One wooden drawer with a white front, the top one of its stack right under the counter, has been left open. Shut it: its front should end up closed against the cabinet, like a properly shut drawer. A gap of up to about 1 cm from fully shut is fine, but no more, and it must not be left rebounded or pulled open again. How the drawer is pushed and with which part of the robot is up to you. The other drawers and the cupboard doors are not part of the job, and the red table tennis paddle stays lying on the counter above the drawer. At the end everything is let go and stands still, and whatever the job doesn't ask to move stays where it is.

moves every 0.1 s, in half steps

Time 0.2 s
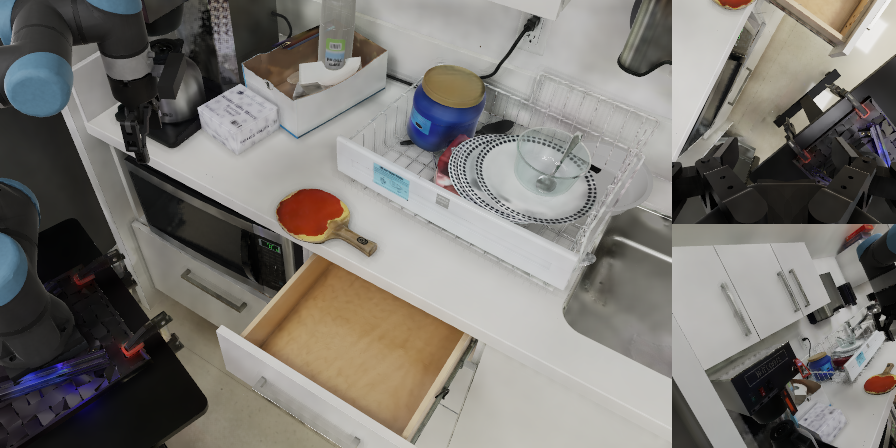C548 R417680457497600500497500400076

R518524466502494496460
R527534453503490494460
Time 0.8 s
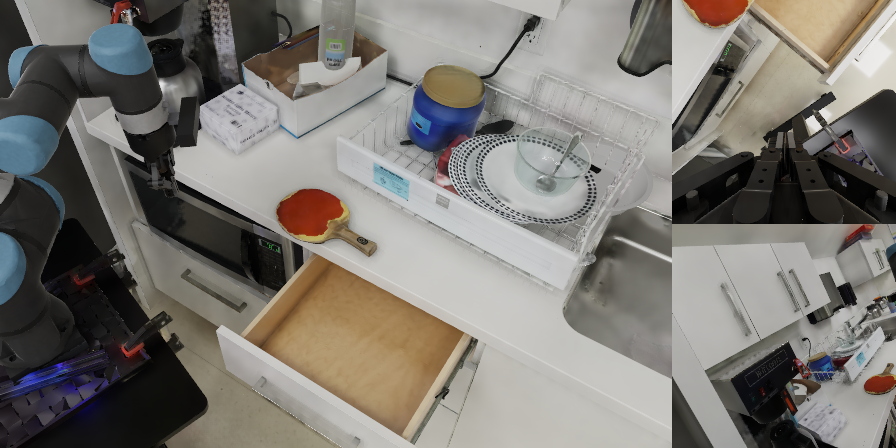C548 R429693438505600504509504401002

R567586384507476487500
R567586384509474487500
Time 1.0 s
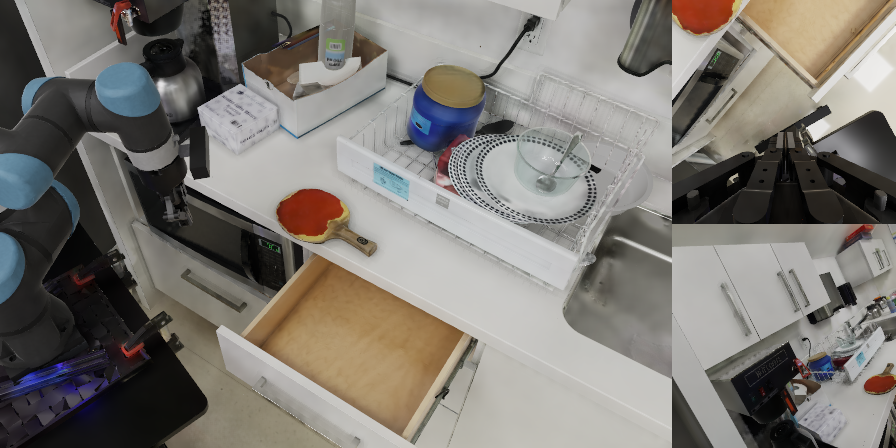C548 R435700427509599507517505402001

R567590384508472485500
R565590384510472485500
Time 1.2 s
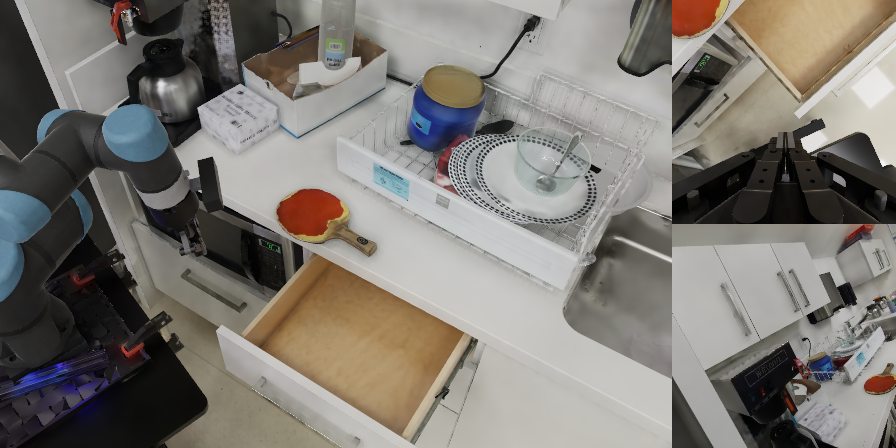C548 R442708416514598511526507404001

R566594388510472483499
R566594390510470483499
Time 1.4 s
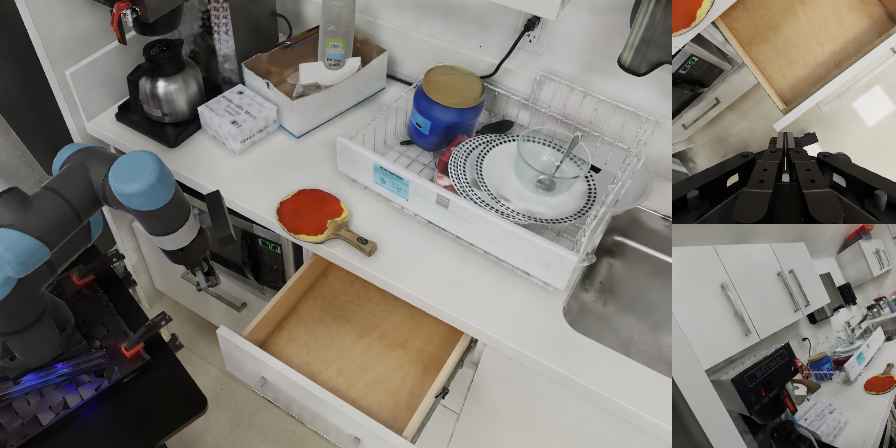C548 R448716406518597515535508407001

R568598392510470483499
R566600394510468483499
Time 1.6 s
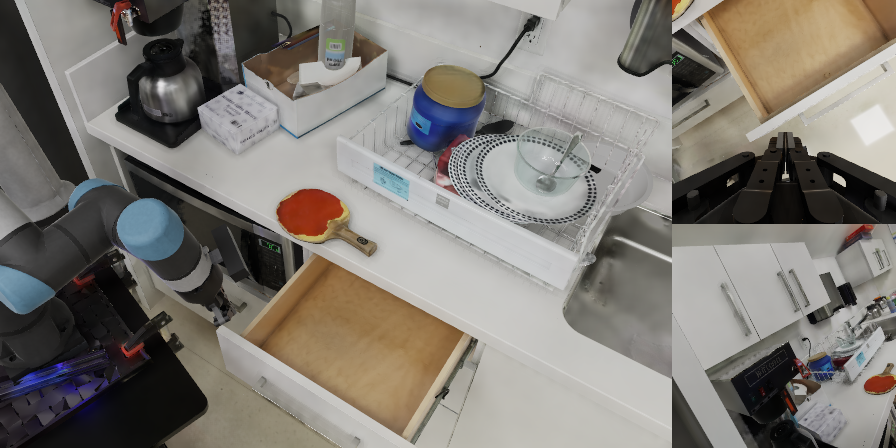C548 R455724396522595520544508411001

R567604398510470483499
R569604400510470483499
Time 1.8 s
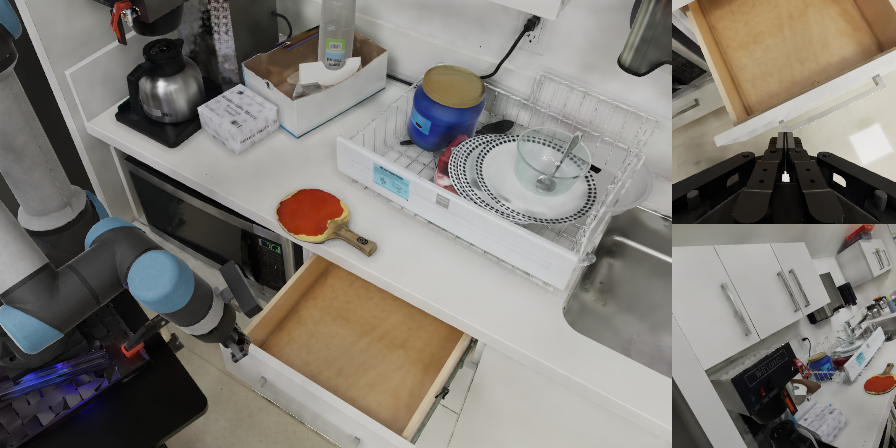C548 R461733386526593525553508416001

R572606405510470483499
R574610409510470483499
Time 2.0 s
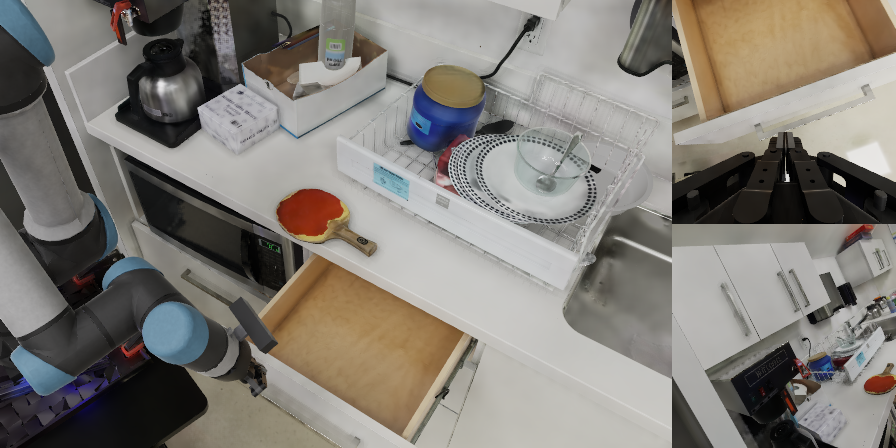C548 R468743377528591531562507421001

R576614423508472483499
R577618433508474485499
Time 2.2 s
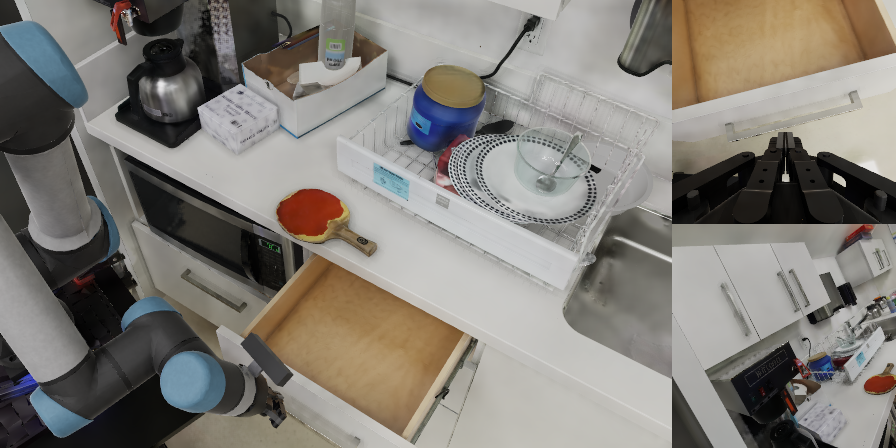C548 R476753370530589535569505427001

R570608462509476487499
R566598480509478487499
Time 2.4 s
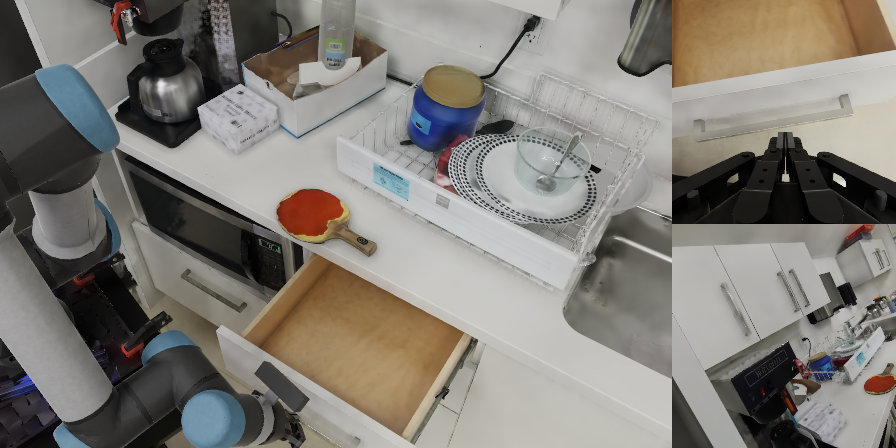C548 R482763366531586540574504433001

R556572514507480487499
R552556530507482489499
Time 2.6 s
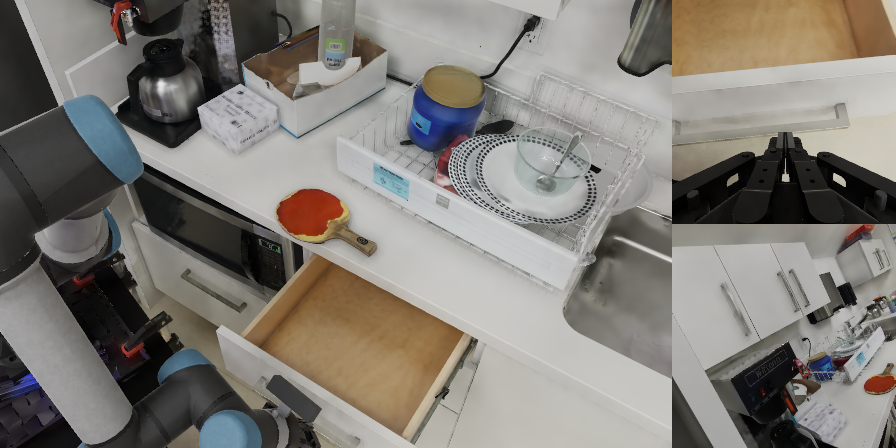C548 R488769367532584543578502438001

R539528546505484491499
R536516548505486493499
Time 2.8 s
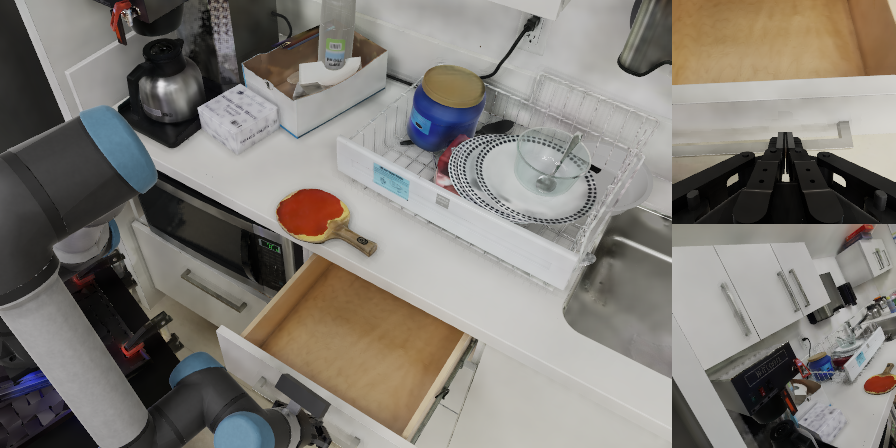C548 R491771371533582546581501441001

R523504542504490496499
R518506530502494498499
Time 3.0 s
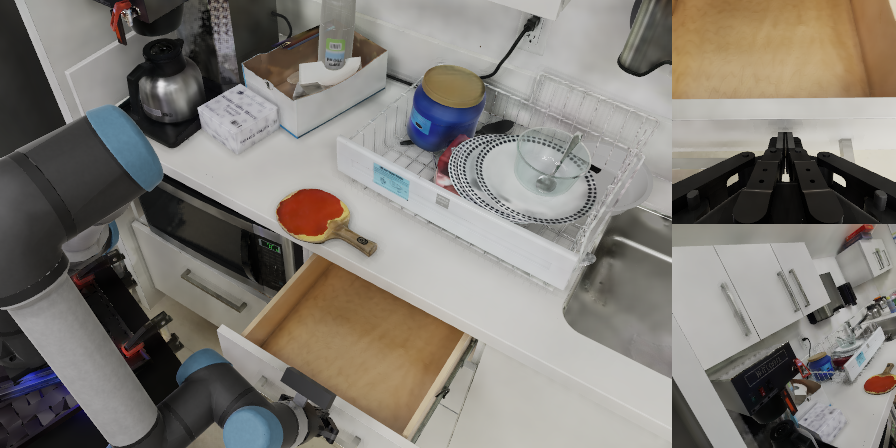C548 R494771374533582548582500443001

R500500500500500500499
R500500500
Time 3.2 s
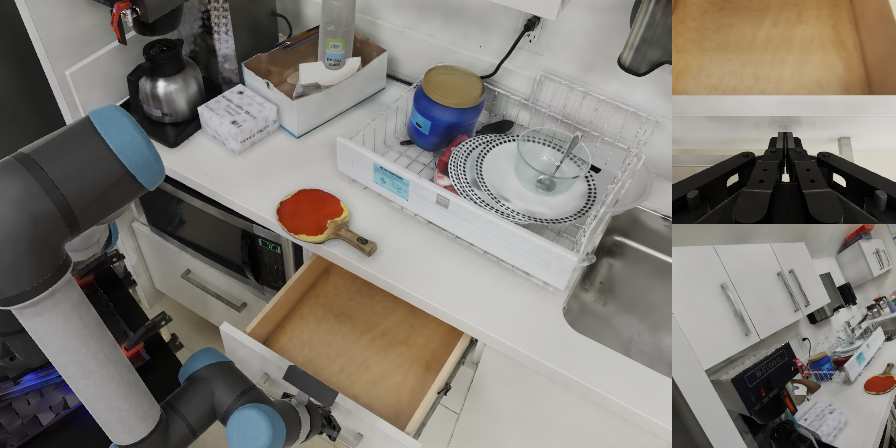C548 R494771374533582548583500444001

R492496487
R496500498
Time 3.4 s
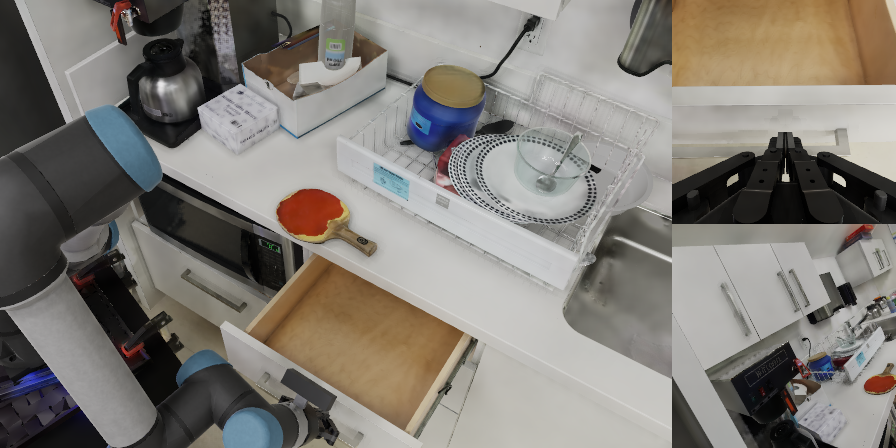C548 R494771373533582548582500443001

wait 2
R496500502
R496500502
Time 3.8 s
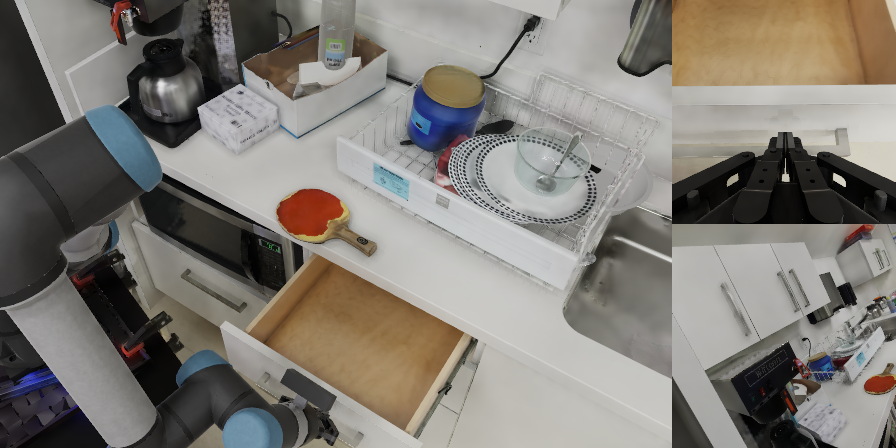C548 R494771373533582548582500443001

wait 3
R503500506
R505500509502500498499
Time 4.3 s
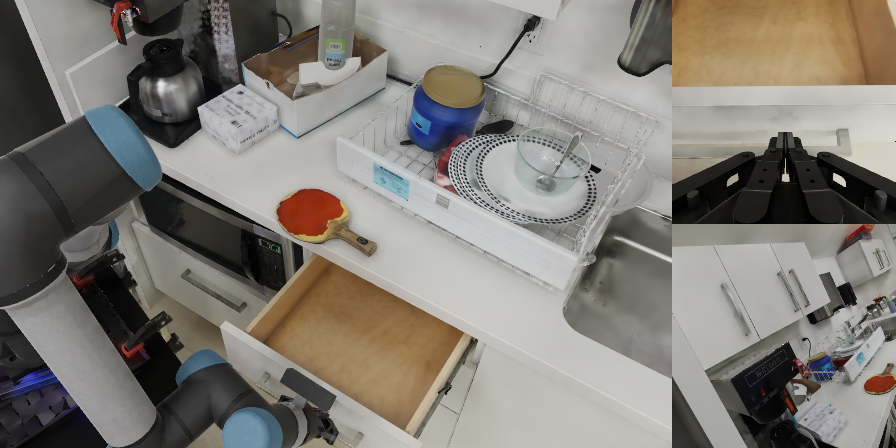C548 R494771374533582548583500444001

R510500515
R510502515504502498499
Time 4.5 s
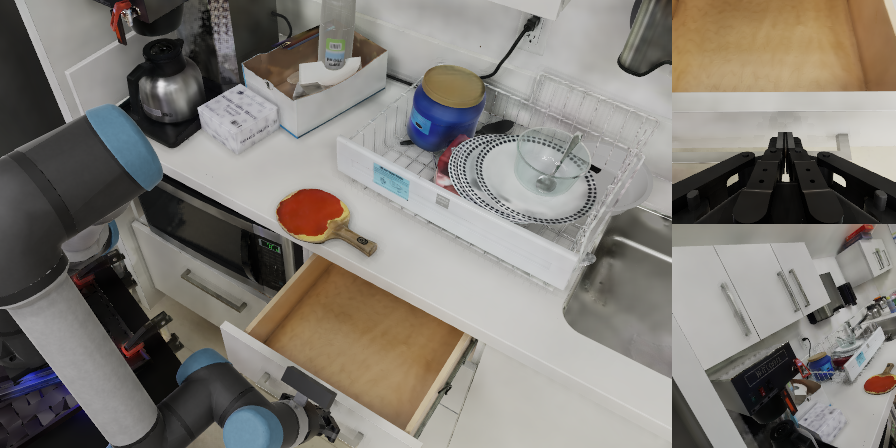C548 R495771375533581548583500444001

R512504519504500498499
R512504519506500497499
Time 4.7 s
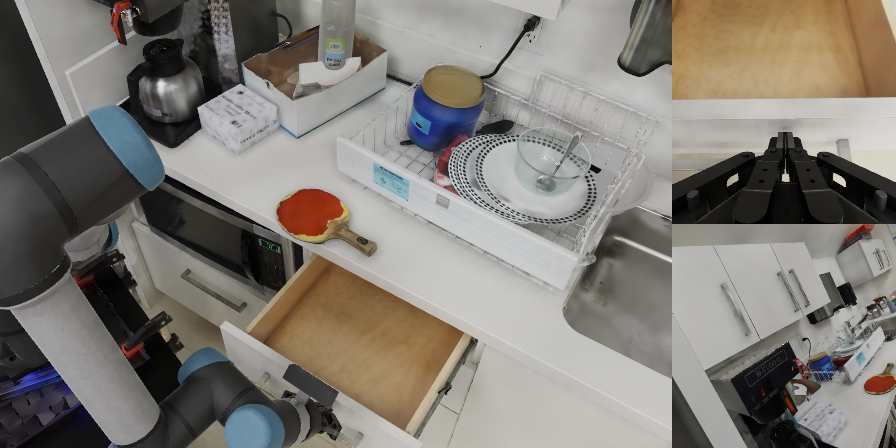C548 R496771376534580549582500443001

R520506530507500495499
R524506537509500495499
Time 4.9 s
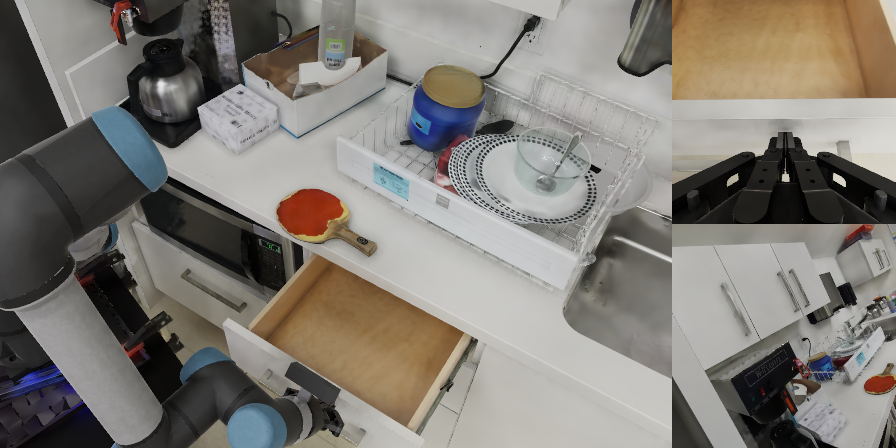C548 R497771379535578551582500443001

R534506554511500493499
R539506562513500492499
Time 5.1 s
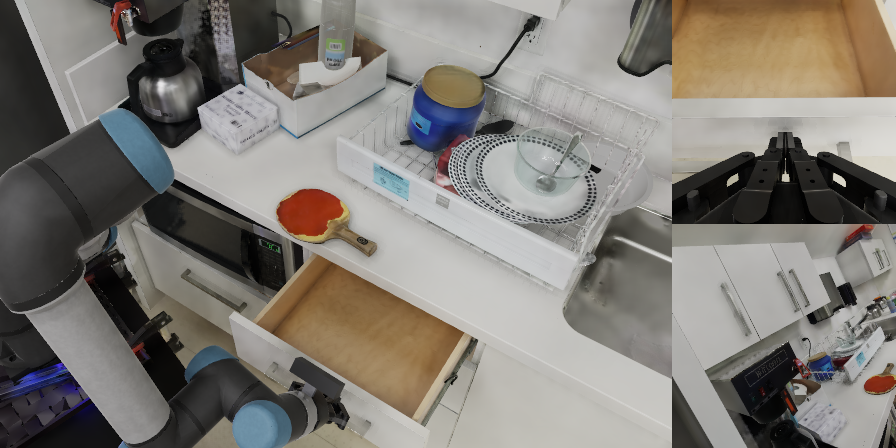C548 R500771383537576553582499443001

R549508575515500490499
R553508578517500490499
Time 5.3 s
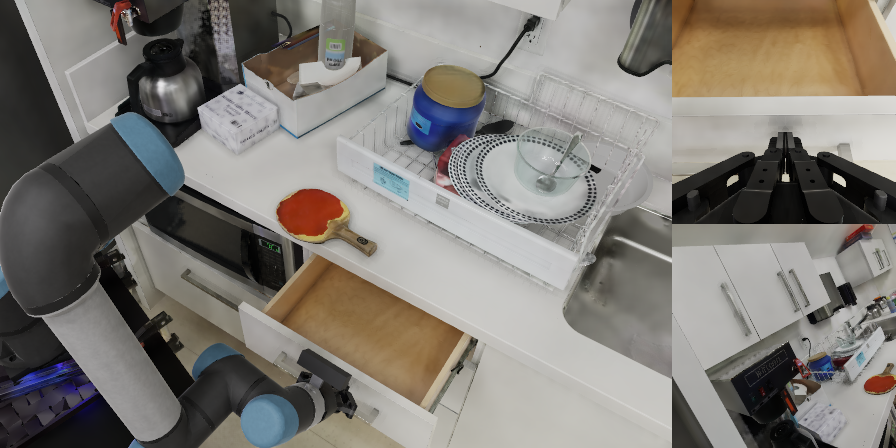C548 R504771390540572557582499443001

R556508584517498490499
R554508584515498490499
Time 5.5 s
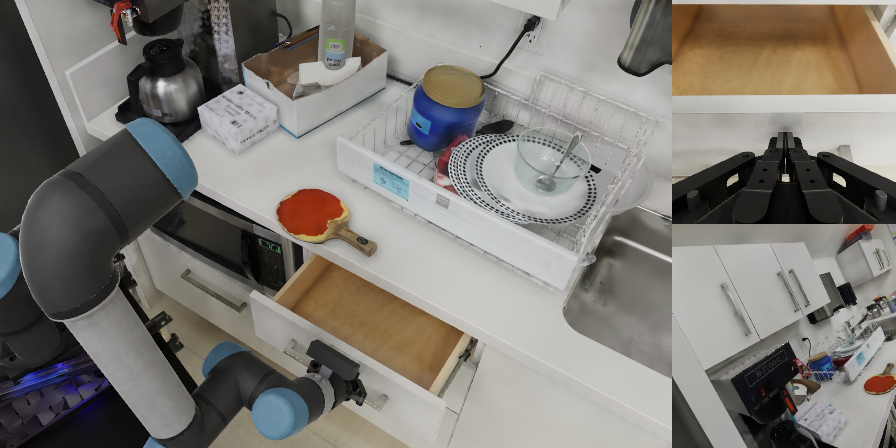C548 R510772397542568561583500444001

R554510584515498492499
R554510582515500492499
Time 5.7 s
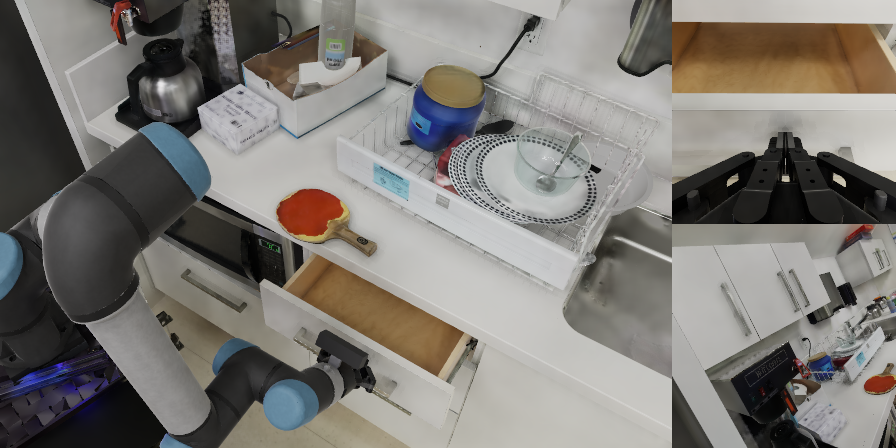C548 R514772404543564564583500444001

R554510582515500492499
R554508584513500492499
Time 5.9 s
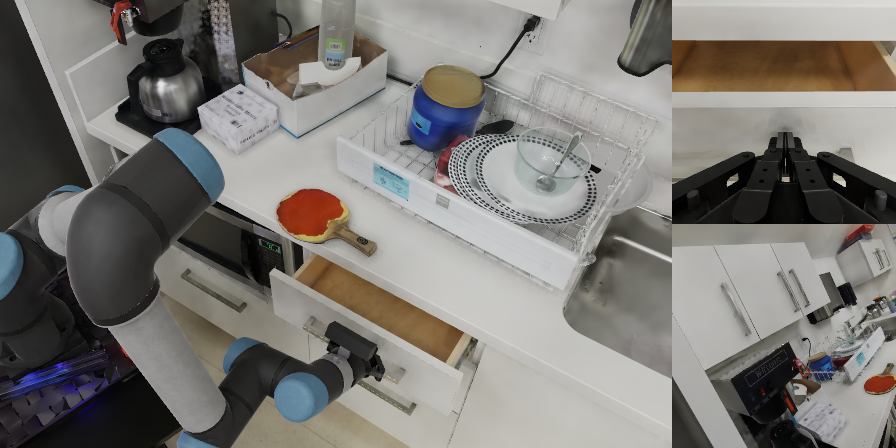C548 R519773411545560566583500444001

R551508581511500493499
R549508577509500495499
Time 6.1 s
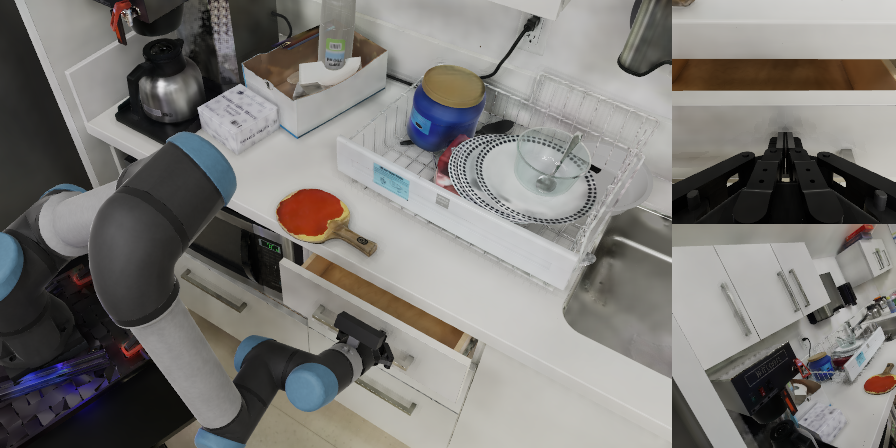C548 R524773418547556568583500444001

R542508568509500495499
R540508564508500497499
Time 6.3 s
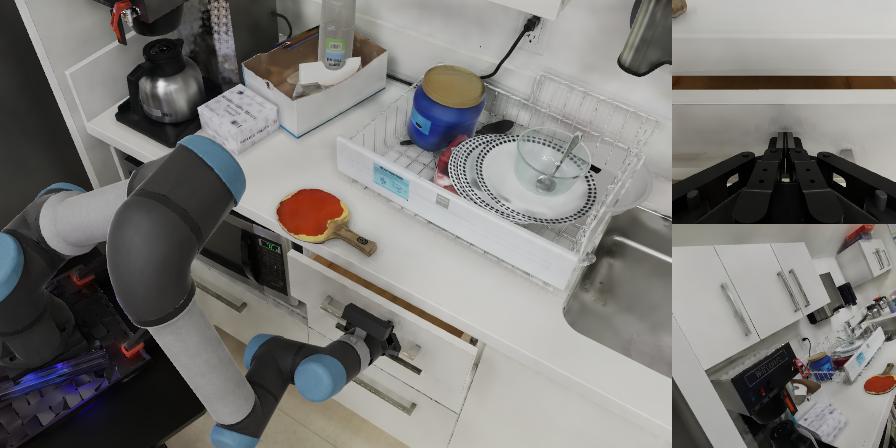C548 R528773424547554570583500444001

R532506553508500497499
R528506547506498497499
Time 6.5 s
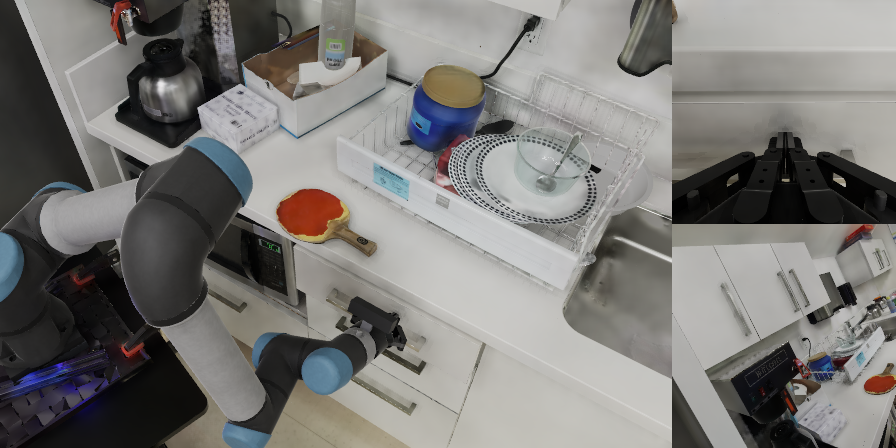C548 R531773429548552571583500444001

R520506538
R518506532
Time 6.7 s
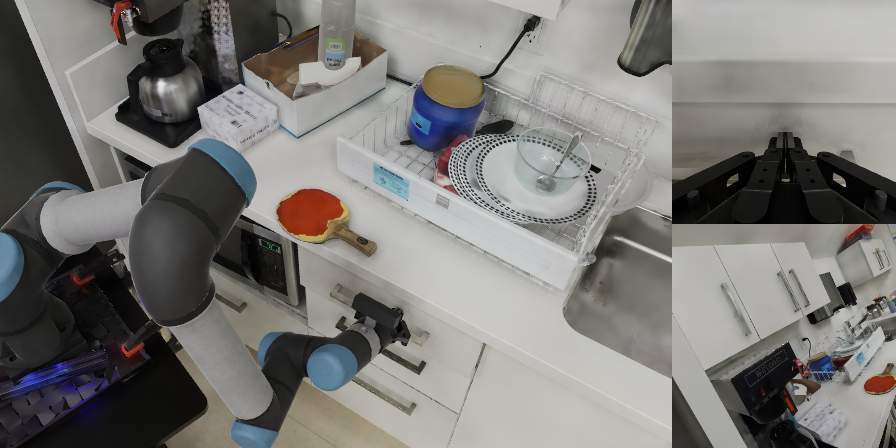C548 R533773432548551571583500444001

R511506523502500500499
R506506515
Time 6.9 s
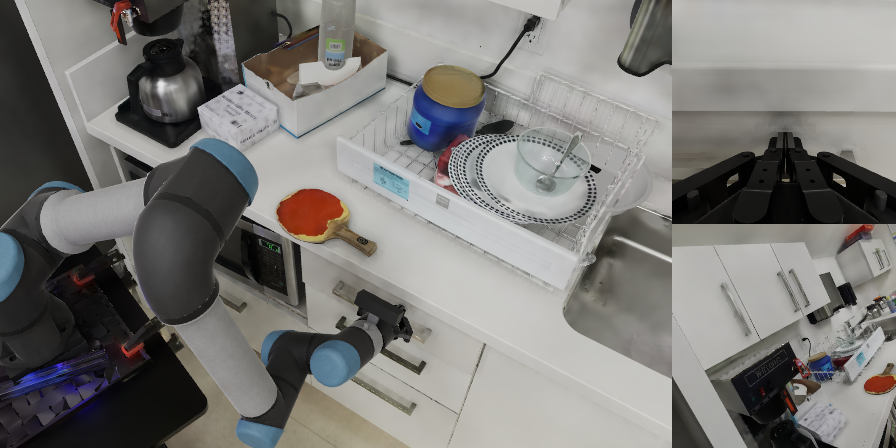C548 R534773433548551572583500444001

R503506510
R501506506
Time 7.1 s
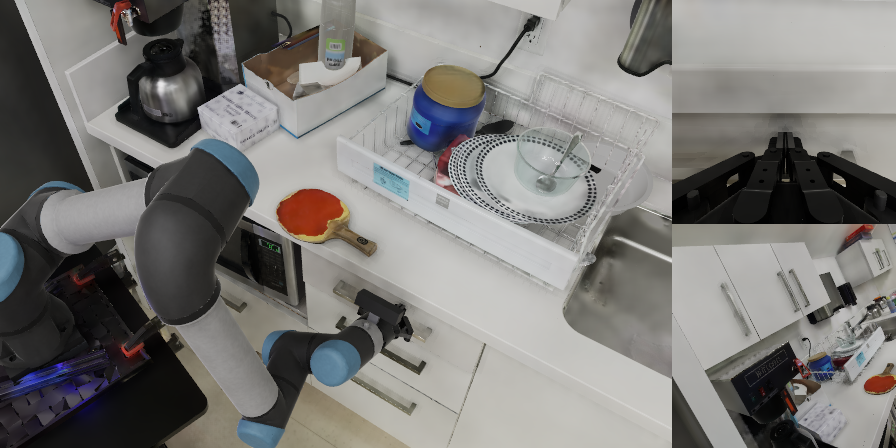C548 R534773434548550572583500444001

R500506504
R498504504
R498506504
R498504502
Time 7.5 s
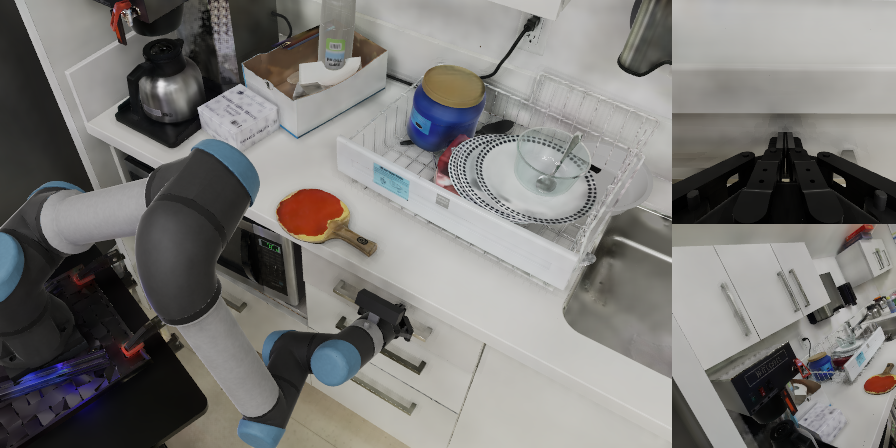C548 R534774434548550572583500444001

R498504502
hold
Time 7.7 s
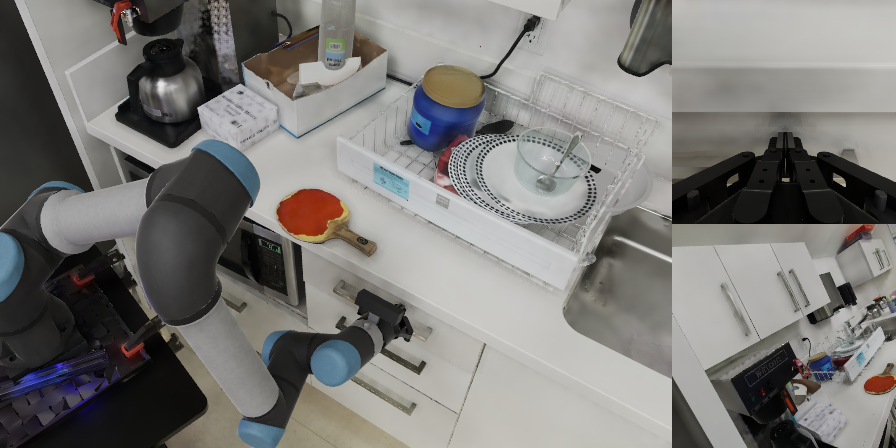C548 R534774434548550572583500444001

hold
R495500493502500500540
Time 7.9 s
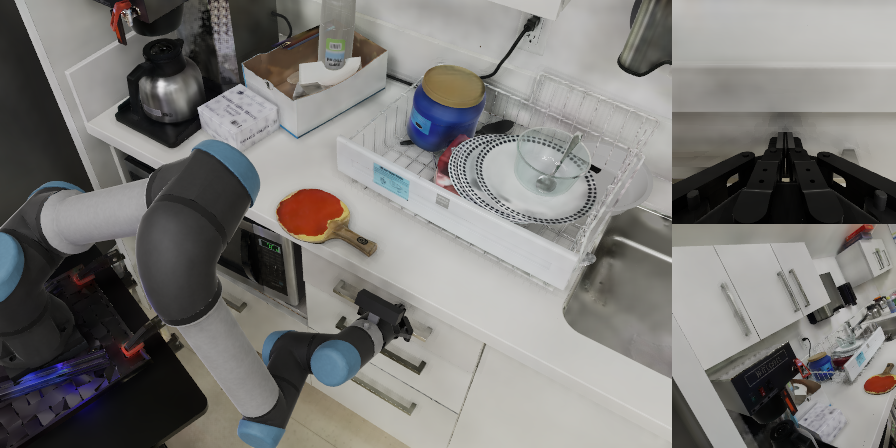C548 R534774434548550572583500444001

R488500485502500500540
R473494461500500500540
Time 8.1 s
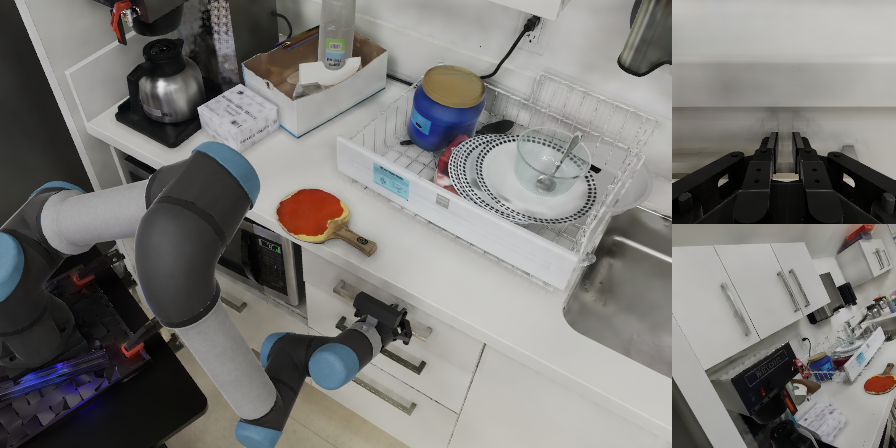C548 R533774432548550572583501444020

R461490444500500500540
R451468421500500500540
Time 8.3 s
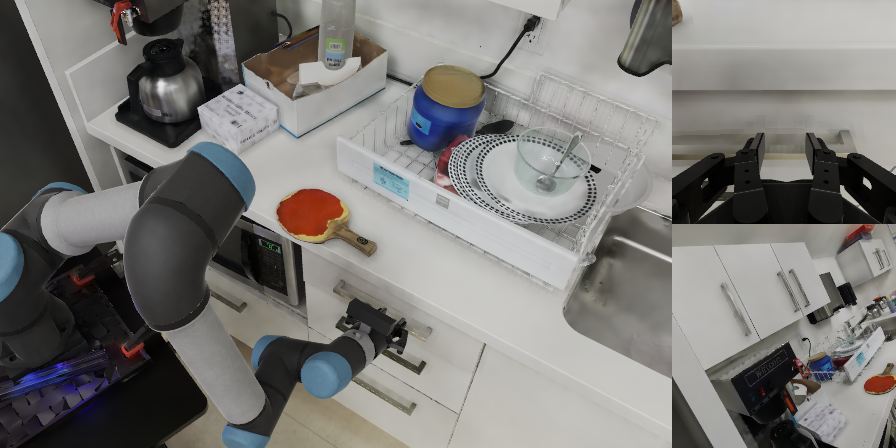C548 R529773427548550572583501444043

R446454412500500498540
R451442419498500498535
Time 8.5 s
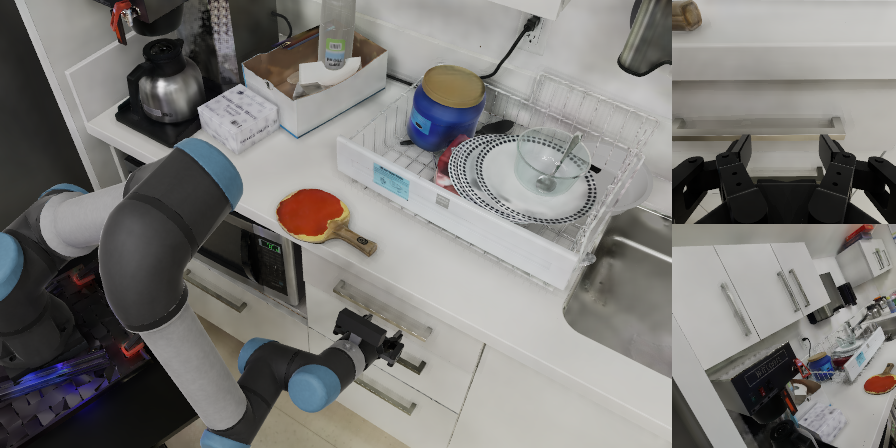C548 R524769419548550572583501445067

R460444432498500498524
R475454457500500500512
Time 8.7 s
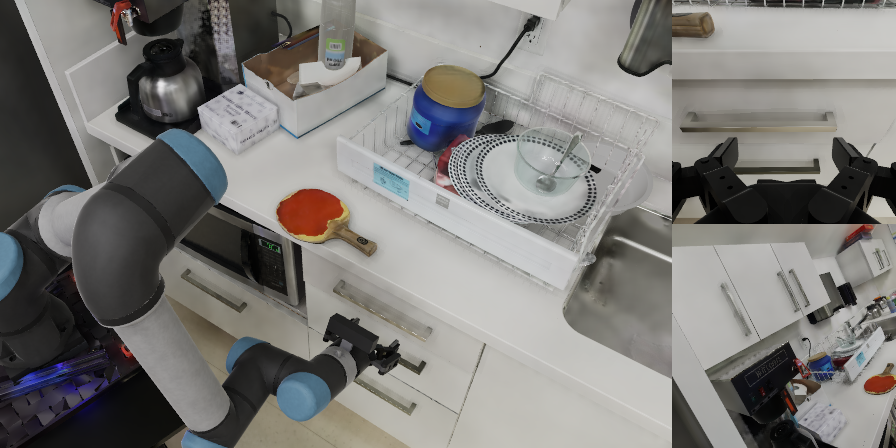C548 R520765414548550572583501445084

R482466470
R494482487
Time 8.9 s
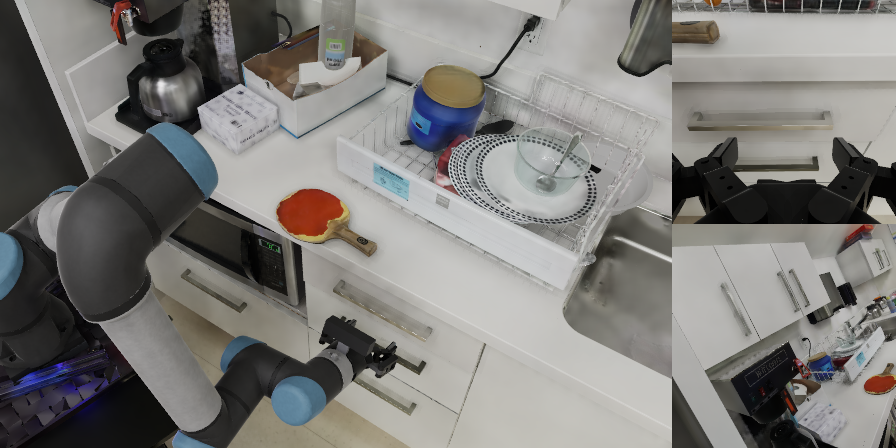C548 R519763412548550573583501445084

R497490492
R502494496
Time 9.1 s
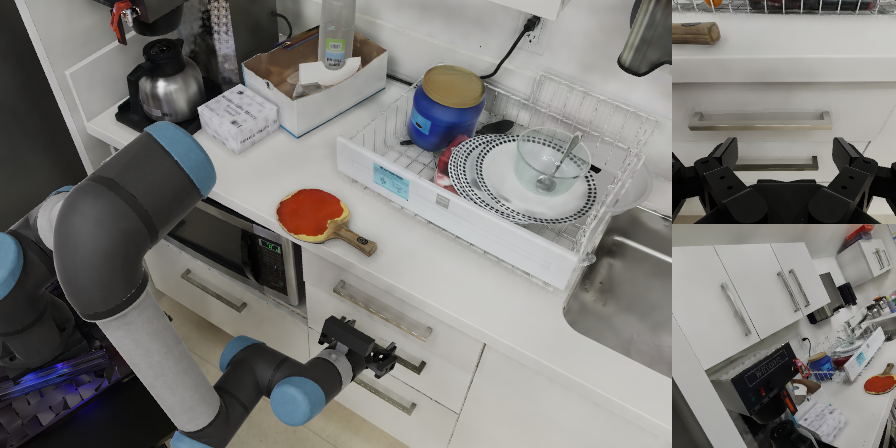C548 R519762412548550572583501445084

R500494496
R502494496
R502494496
R502496498
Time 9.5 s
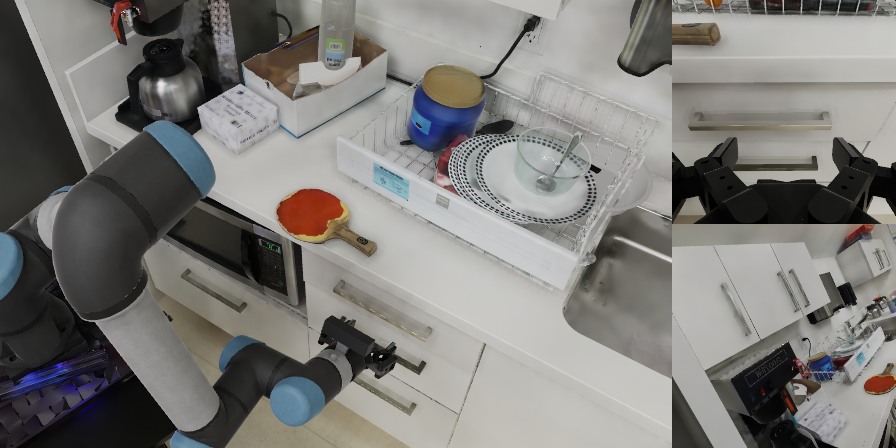C548 R519762411548550572583501445084

hold
hold
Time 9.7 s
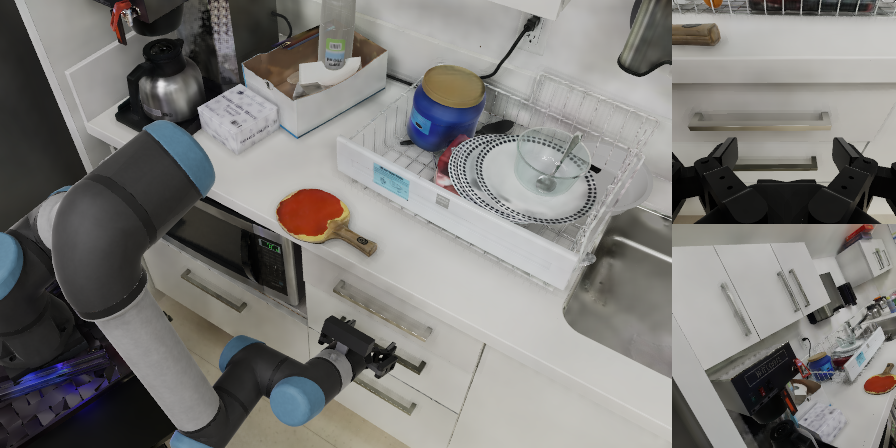C548 R519762411548550572583501445084

hold
hold
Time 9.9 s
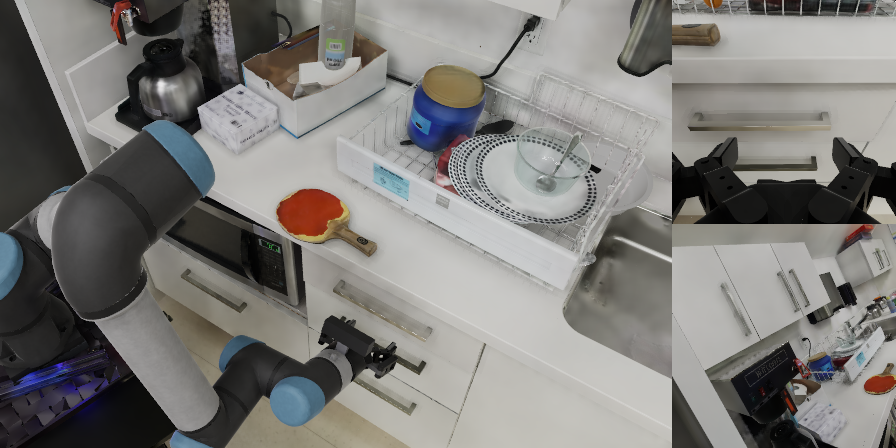C548 R519762411548550572583501445084

hold
hold
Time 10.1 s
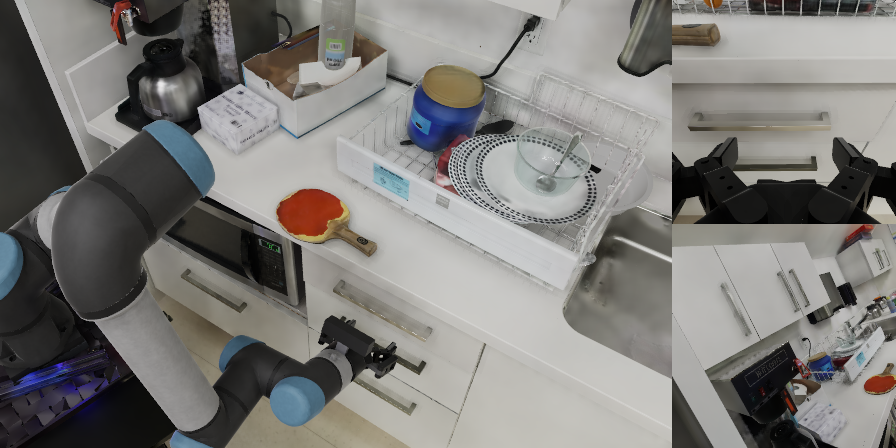C548 R519762411548550572583501445084

hold
hold
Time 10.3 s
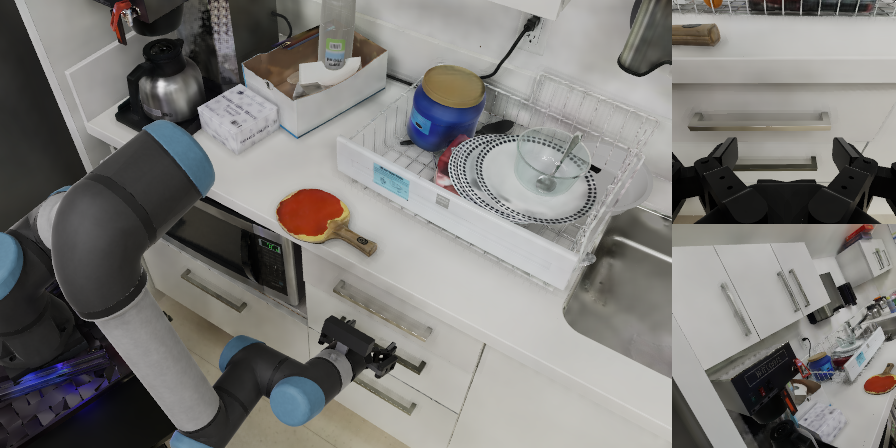C548 R519762411548550572583501445084

hold
hold
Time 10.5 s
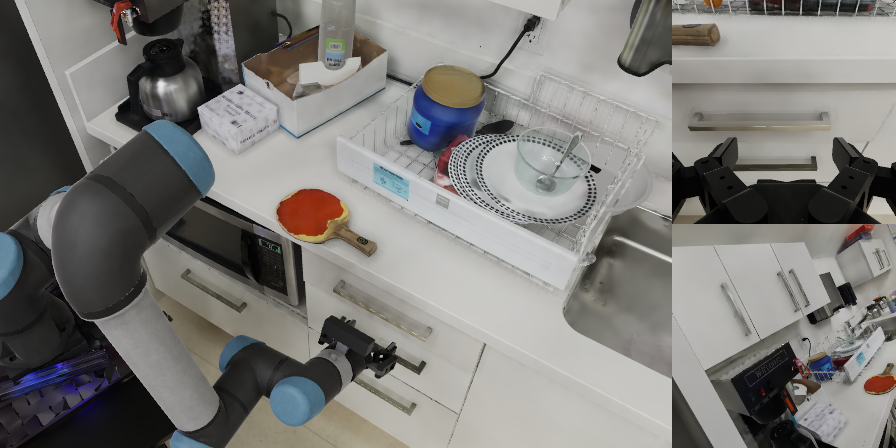C548 R519762411548550572583501445084

hold
hold
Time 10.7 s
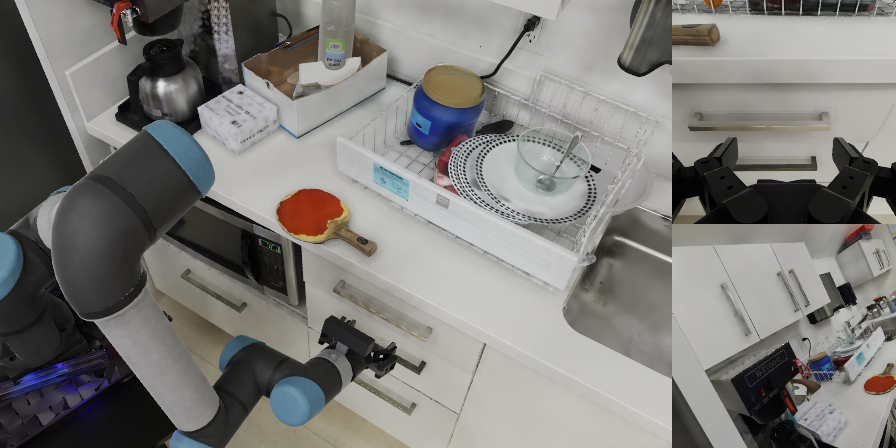C548 R519762411548550572583501445084

done
